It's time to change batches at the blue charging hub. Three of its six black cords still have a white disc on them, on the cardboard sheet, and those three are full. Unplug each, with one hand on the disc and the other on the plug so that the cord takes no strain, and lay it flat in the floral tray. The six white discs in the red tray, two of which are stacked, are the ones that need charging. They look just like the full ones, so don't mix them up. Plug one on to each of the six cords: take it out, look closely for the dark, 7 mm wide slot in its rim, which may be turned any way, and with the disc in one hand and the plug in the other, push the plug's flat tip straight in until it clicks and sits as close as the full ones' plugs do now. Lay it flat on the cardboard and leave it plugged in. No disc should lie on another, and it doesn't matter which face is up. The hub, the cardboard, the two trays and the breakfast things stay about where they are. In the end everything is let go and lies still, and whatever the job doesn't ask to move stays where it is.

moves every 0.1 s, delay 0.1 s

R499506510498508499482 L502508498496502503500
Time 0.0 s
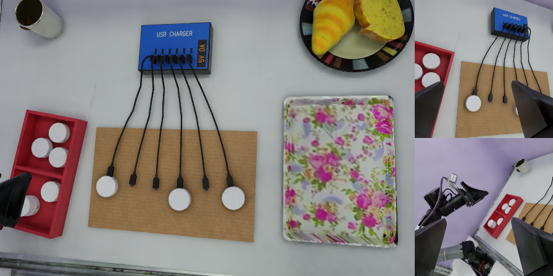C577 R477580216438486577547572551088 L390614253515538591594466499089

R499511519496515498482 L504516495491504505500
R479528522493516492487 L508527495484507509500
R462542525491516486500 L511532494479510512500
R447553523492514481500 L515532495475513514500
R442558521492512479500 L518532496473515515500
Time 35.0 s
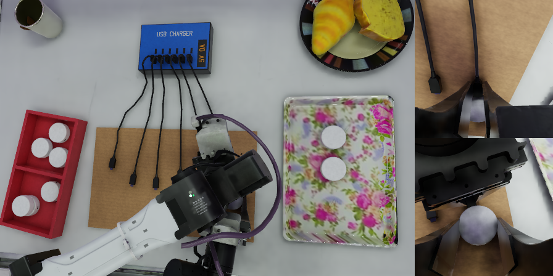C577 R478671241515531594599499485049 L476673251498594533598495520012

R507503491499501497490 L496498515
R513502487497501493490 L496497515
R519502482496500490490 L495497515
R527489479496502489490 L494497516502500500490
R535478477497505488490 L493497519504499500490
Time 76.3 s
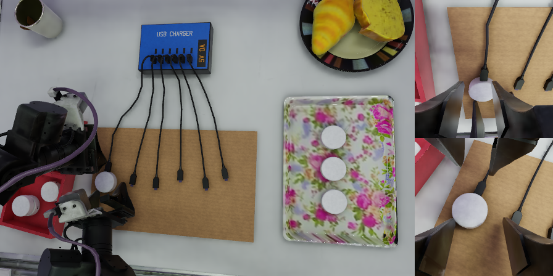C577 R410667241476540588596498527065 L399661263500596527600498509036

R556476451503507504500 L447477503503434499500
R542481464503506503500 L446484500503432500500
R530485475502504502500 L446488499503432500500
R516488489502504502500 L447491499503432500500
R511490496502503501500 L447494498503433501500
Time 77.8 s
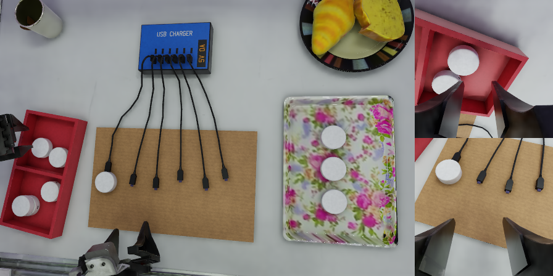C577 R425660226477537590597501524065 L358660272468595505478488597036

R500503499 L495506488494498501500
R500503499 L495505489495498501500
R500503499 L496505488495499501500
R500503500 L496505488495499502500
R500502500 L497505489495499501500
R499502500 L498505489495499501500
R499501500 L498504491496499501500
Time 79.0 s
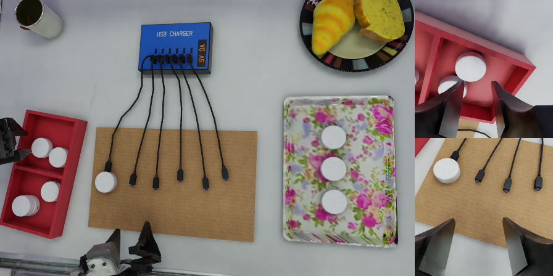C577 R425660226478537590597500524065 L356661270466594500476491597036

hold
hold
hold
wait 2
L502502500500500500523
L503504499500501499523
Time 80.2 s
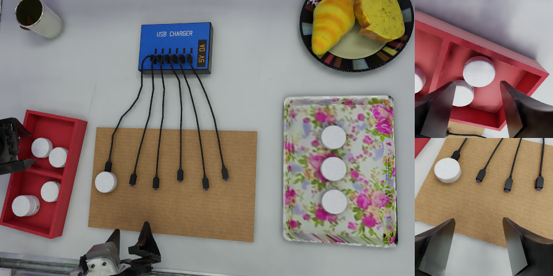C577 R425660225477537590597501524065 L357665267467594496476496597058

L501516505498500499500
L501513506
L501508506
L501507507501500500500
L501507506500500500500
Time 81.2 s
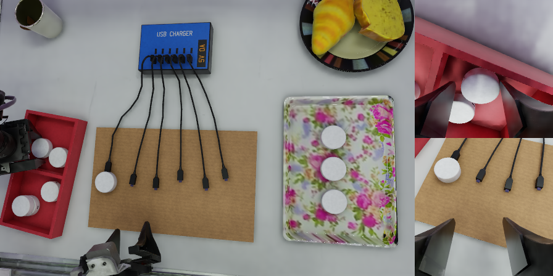C577 R425660225477537590597501524065 L357672267467594490476502597058

L501501505
L501500505
L501500505
L501500505
L501500505
L501500504
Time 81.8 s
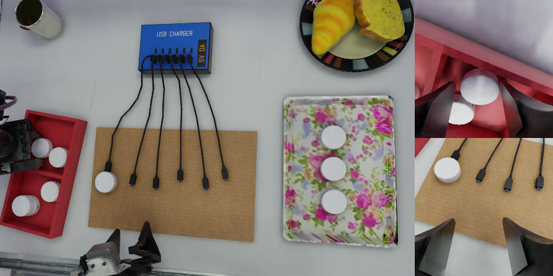C577 R425660225477537590597501524065 L357673267467594490476502597058

L501499503
L501499503
L501499502
L501499502
L500499502
L500499501
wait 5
L500499501500500500476
L500499501500500500476
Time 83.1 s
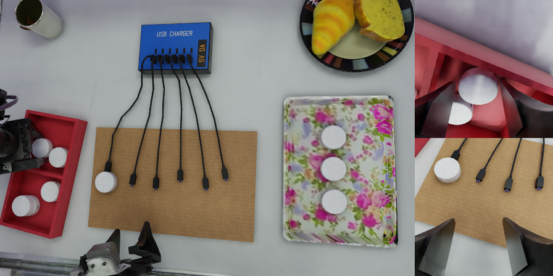C577 R425660225477537590597501524065 L357673267467594490476502597052

L500499501500500500482
L500499500500500499486
L500500500500500499486
L500500500500500500486
L500494498
L500489497501500500490
L501476497504502500490
L501465497507504500490
L506458498508514500490
L511456497508525500490
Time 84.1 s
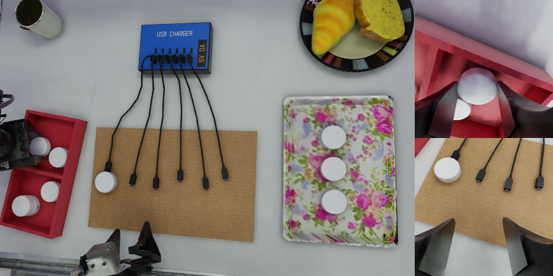C577 R425660225477537590597501524065 L357667269467594496478496597049

L522468492504541501490
L531481487500553502490
L539492482497562503490
L544494483497568503490
L548494483499571503490
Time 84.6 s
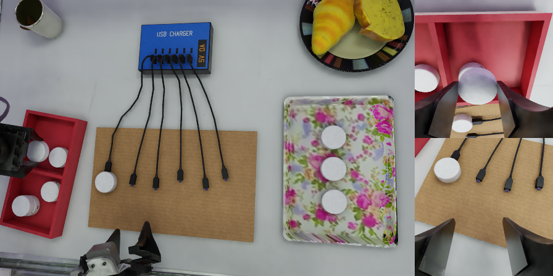C577 R425660225477537590597501524065 L368659264469594515534496594049

L550494483500572502490
L551495482502573502490
L551496482502573502490
L552497480503573502490
L553497480504573501490
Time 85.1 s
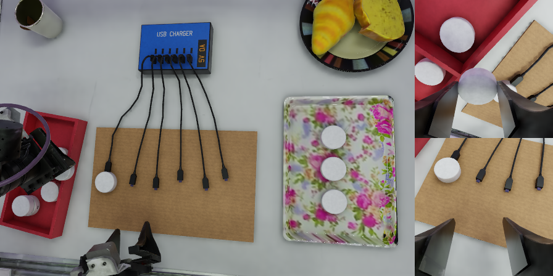C577 R425660225477537590597501524065 L387658255487594532593500536049

L553498480505571500490
L552498480506569499490
L549499482507564498490
L547501483507560497490
L543503486507553496490
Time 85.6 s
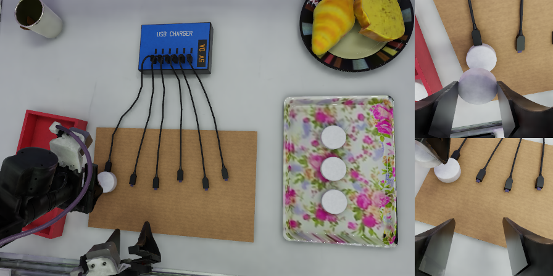C577 R425660225477537590597501524065 L405659245513594533591502459049

L540506488507548495490
L536510488506543495490
L534513489506539495490
L528519490503531496490
L524525491500525497490
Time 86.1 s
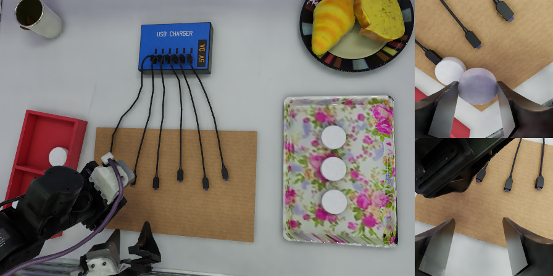C577 R425660225477537590597501524065 L416662240528592527562504421049

L515530493497516499490
L509532494495509500490
L506524495496505499490
L506517495497504498490
L506509496498504497490
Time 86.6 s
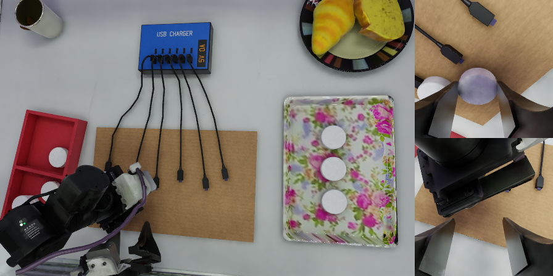C577 R425660225477537590597501524065 L417672238525595519554502416049

L506505496499504496490
L506504496499504496490
L506504496499504496490
L506504496499504496490
L506504496499504496490
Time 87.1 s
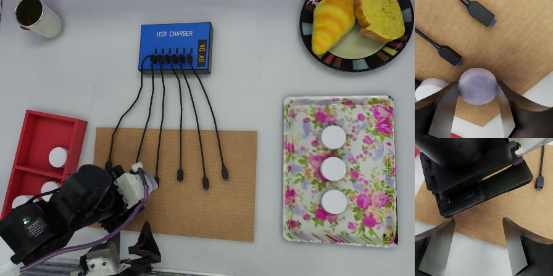C577 R425660225477537590597501524065 L417672238525595518554502416049

L505504496499503496490
L504503497500503498490
L503501499
L502500500
hold
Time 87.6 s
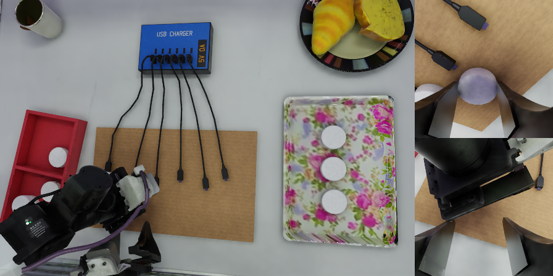C577 R425660225477537590597501524065 L419673237529594517551500414049

hold
hold
L499499499500499500514
L499498499500499500513
L498495498500499500511
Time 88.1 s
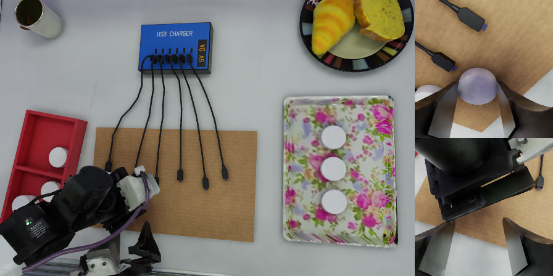C577 R425660225477538590597500525065 L419673237529594517550501414060

L498492497
R498500502 L496485497501494499500
R496500504 L494477497502489498500
R491501509 L492475502500473499500
R486501513 L490478508497458502500
R483501518 L490486518493443505500
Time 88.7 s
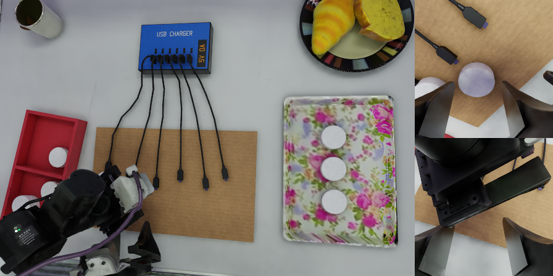C577 R424661227478537590597499524065 L418669237529593521562499422060

R482502519 L493488529491433506500
R482503519 L496493535491437505500
R482504518 L495495534491443504500
R485503515500499502500 L494495528495461503500
R488502513500500502500 L495494523498476502500
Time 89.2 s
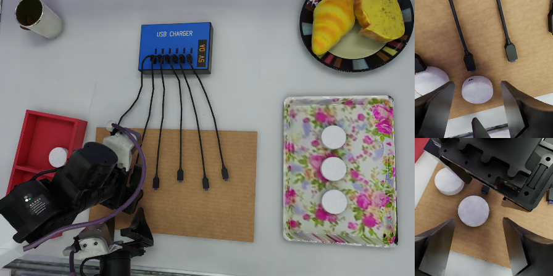C577 R419664234479537590597499523065 L421667248511597523596495473060

R491499508 L494494514500487502500
R492497505 L493494510500492503500
R494496503 L493494508501493503500
R495497502 L493494508501494503500
R495497502 L493494508501494503500
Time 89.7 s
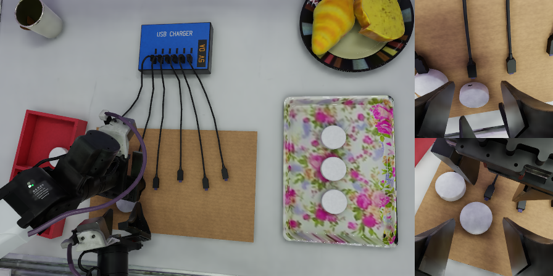C577 R418664235479537591597499523065 L422667249510597523598495479060

R496497502 L493494508501494503500
R496498502 L493495508501495503500
R498499501 L494498504501497502500
L496500501
hold
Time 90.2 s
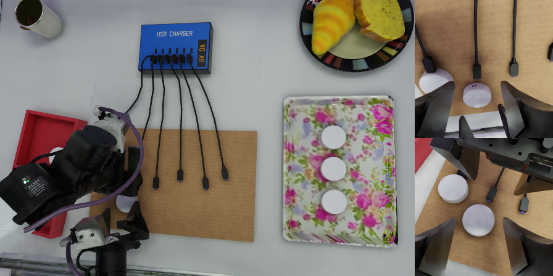C577 R417664236478537590597500523065 L420666252507597524599497483060

hold
hold
hold
R493499501500495501500 L501503500499501500482
R485498502501489502500 L502505501499502501482
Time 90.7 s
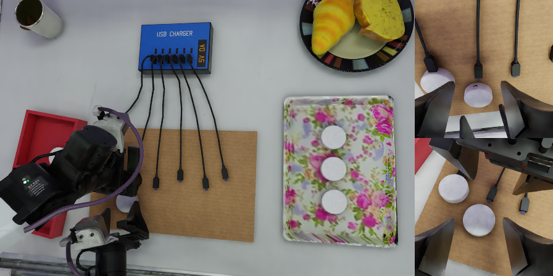C577 R417664236478537590597501524065 L420666252506597524599498484056

R487505504501487501500 L502511501498503501487
R494513506501488500500 L502515502498503502500
R501518503500491497500 L503512503499503501500
R504519502500495496500 L503509504
R504515500499498497500 L504506505501503499500
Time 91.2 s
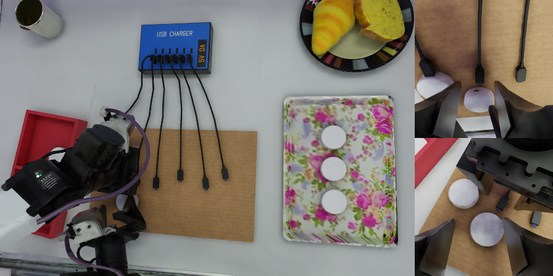C577 R413665239467536587594502534065 L419670251503598520599500484043

R506515499 L504505505501503499500
R508516500 L503507504
R509515500499501498500 L503507504500503500500
R510515500499501497500 L503506504
R511516500499501496500 L503506503500502500500
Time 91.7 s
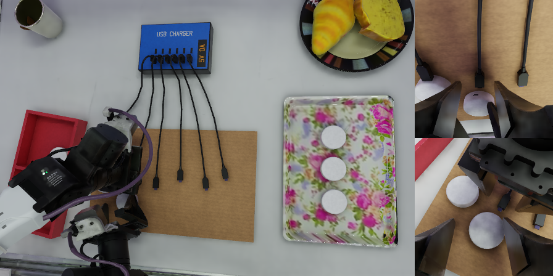C577 R413667239467536587594502535065 L419672251502598519599501484043

R511516499499501496500 L503504504
R511516499499501496500 L503502504
R511516498498501495500 L504500504501502499500
R511516498498501495500 L504500505502503499500
R511516498498501495500 L504500505502503499500
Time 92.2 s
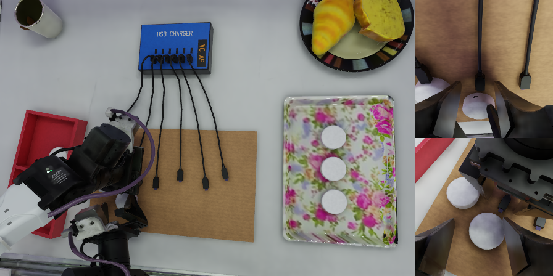C577 R413667239467536588594502534065 L419674250501598518599502483043

R512516498498501495500 L504499505502502498500
R511516498498501495500 L504499504502502499500
R511515498498501495500 L503499504
R511515498498501495500 L502499502
R510515498498500495500 L502499502
R503504499
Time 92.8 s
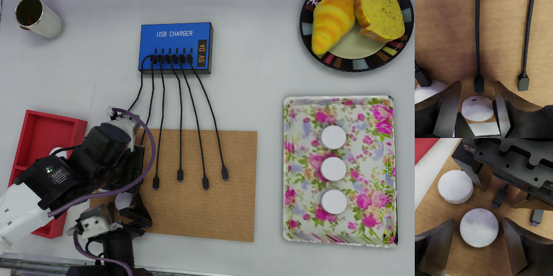C577 R416672239470538587594499533065 L420673252503598519598501482043

R499498499
R499498499
R499498499
R499498499
R499498499
R499498499
R499498499
hold
R500498500
R500498500
R500498500500500499470 L499501499499500500460
R500498500501500500470 L499500499499500500460
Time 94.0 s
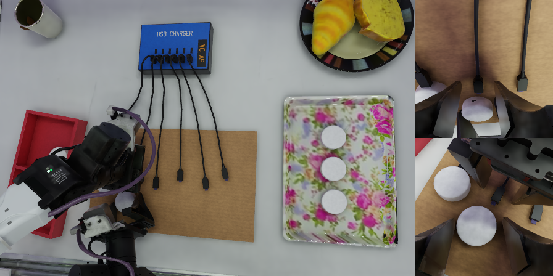C577 R415672239469539587594500534058 L420673252503598520598501482029

R500498500501501500479 L500500499499500500471
R501498501501501500489 L500500499500500500489
R501498500501501500488 L500500499500500500489
R501498500501501500488 L499500499499500500489
R501498501 L499500499
R501498501
R502497502501502499490 L499499500
R504496503501503498490 L497497501499499500490
R504495511501505499490 L496497506499498500490
R503495517501508499490 L495496511499496500490
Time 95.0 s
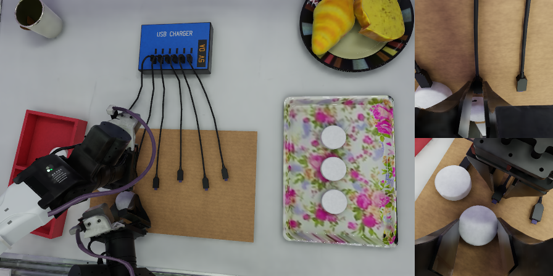C577 R416672239470539587594498534048 L420673252503598520598501482012

R501495517501507501490 L496497510499497500490
R500497520501508502490 L496499511499496500490
R497497519501508505490 L496500509499497500490
R494497518501507505490 L496500510499497500490
R492497516501506506490 L497500508499497500490
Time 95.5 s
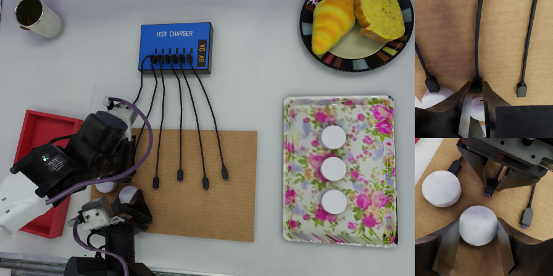C577 R418671243476541588595493530048 L419672257502598520599501486012

R491499513502505507490 L497500507500497500490
R491501511502504508490 L498500507500497500490
R491501510502504507490 L499500503
R491501509501503507490 L500500501
R492501508501503507490 L499500497
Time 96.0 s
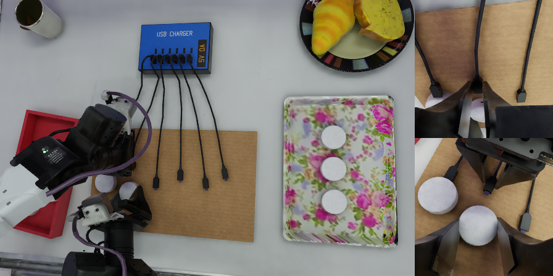C577 R418671244477540589596493528048 L419672259502598520599501487012

R492501508500503507490 L499500496
R492501508500503507490 L499500496
R492501508501503507490 L498500496
R492501506500502506490 L498500497
R494501503500501505490 L498500497
R496501500 L498500497
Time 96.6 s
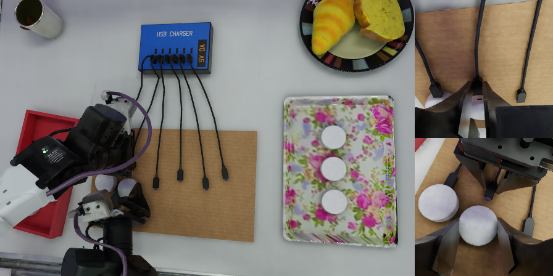C577 R417672246478538590597497525048 L419672259502598520599501488012

R497501499 L498500497
R497500499 L497500497
R498500498 L498500497
R498500498 L498499498
R498500498 L499497500
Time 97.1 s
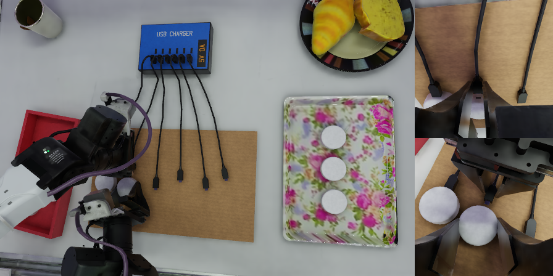C577 R416672247478538590597498524048 L419673258501598519599501489012

R498500499 L499497501
R498500499 L500497501
R498500499 L501497501
L501497501
L500497501
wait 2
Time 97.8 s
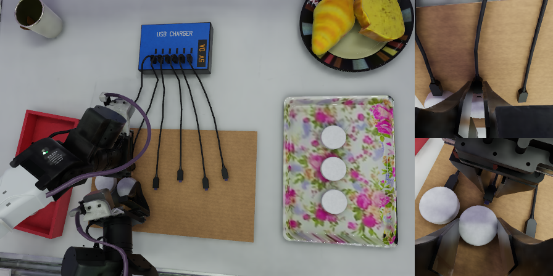C577 R416672247478538590597498525048 L419672259501598520599501489012

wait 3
L500500499
L500500499501500500490
L500500498
L499500497
L500500497
L501500497
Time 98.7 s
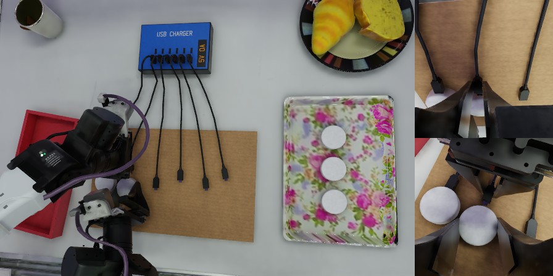C577 R416672247478538590597499525048 L418672258501598520599501489012

L501501498
L502501499
L503502499
L503502499
L503502499
L503502499
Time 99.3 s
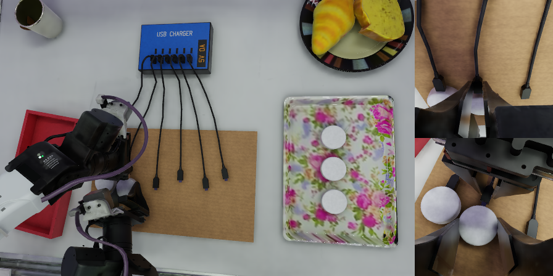C577 R416672246477538589597499525048 L417672257501598520599502490012

L503501499
L502500500
L501500500
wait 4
L500500499
L500500497499500500490
R501500500 L499501493497500500490
R502499501501501500490 L498501489496500501490
R503498505501502500490 L497502485494501501490
R505497508502504500490 L496503481493501502490
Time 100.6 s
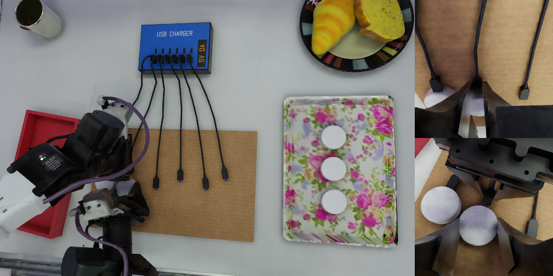C577 R416672246477538589597499525048 L418672257501598521599501490012

R506496509502504500490 L496504480492501502490
R506496510502504500490 L496505479492502502490
R506496510502504500490 L496505480492502502490
R506496510502504500490 L496505481493502502490
R504497506501503500490 L496504486494501502490
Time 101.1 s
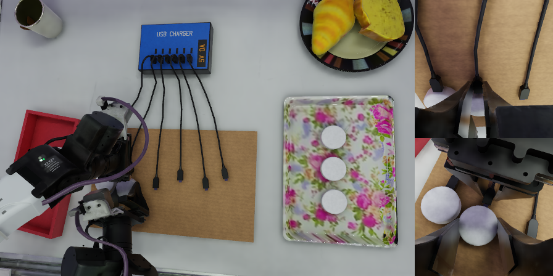C577 R416672246477538589597499525048 L418672257501598522600501490012

R501498502501501500490 L496503490495501502490
R500499500 L497502495497500501490
R499500498500500500490 L498500498499500501490
R499500497 L499499501500500500490
R498500496500499500490 L499499501
R498500496 L499498502500500500490
R499500497 L500497504
R499500498 L499498501
R499500498 L499498499499500500490
R499500498 L499499497
L500500496498501501490
L500500496
L500500496
L499500496
L500500496
L500500496
L500500497
L500500498
L500500498
L500500498
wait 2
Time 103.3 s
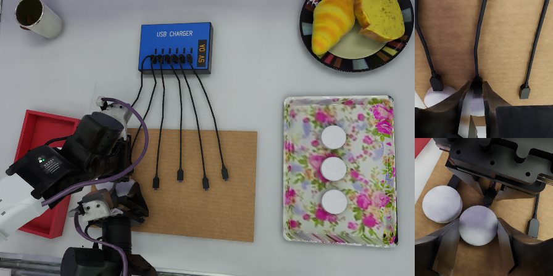C577 R415672246477539589597499526048 L418672257501598521600501490012

hold
hold
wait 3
L498501502
L497502504
L497502506
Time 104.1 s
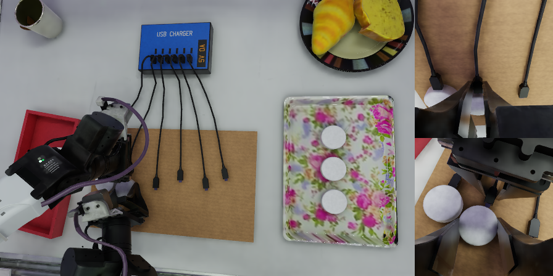C577 R415672246477539589597499526048 L418671257501598522599501490012

L497503508
L497504508
L497505508
L497505505499500500490
L498505503
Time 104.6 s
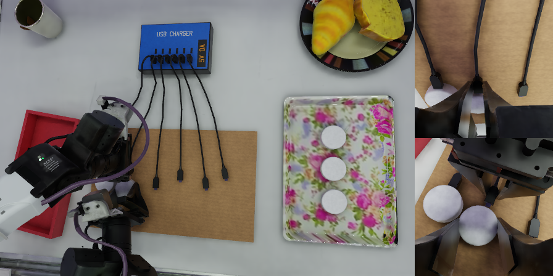C577 R415672246477539589597499526048 L418671257501598520599501489012

L499505503
L498505502
L498505503
L497505503
L497505503
L497505503
L498505502
L498505501
L498505501
L498504501
L499503501
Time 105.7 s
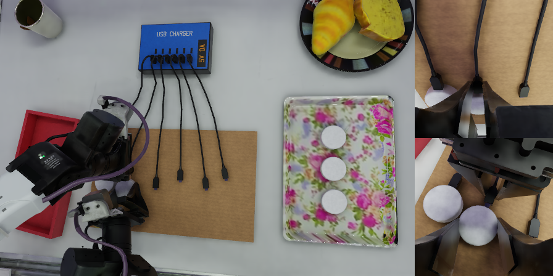C577 R415672246476539589597499526048 L418672257501598519599501490012

L499502501
hold
hold
hold
hold
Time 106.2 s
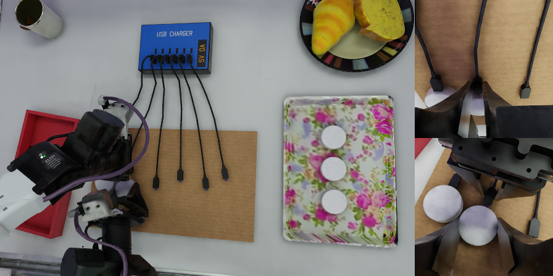C577 R415672246476539589597499526048 L418672257501598519599501489012

hold
R501500500 L500500498499500500490
R502499501501501500490 L499500494497500501490
R502499502 L499501492496500501490
R502499503 L498501489495501501490
R503498504501502500490 L497501487495501502490
R503497504 L496502484494501502490
